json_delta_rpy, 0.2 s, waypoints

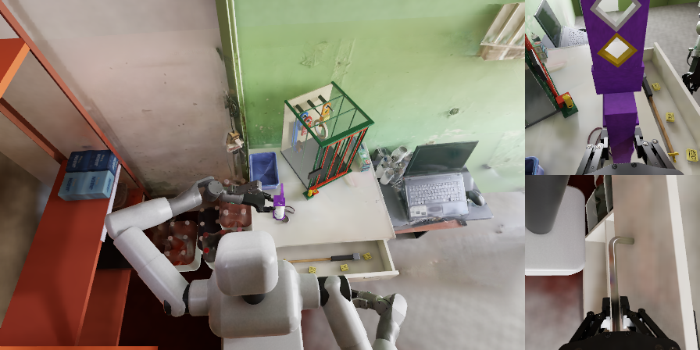R 66 -331 -82, 37 58 -72, 88 2 47, 12. L 361 -79 200, -6 -91 -42, -100 7 -1, 30. Camera -133 -25 1241, 52 -1 -85, -5 -100 -1

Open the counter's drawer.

{"right": {"position": {"x": -6.5, "y": -0.4, "z": -0.2}, "rotation": {"roll": 0.0, "pitch": 0.1, "yaw": 0.0}, "grip": 0.00}, "left": {"position": {"x": 0.0, "y": 0.0, "z": 0.1}, "rotation": {"roll": 0.0, "pitch": 0.0, "yaw": -0.1}, "grip": 0.00}}
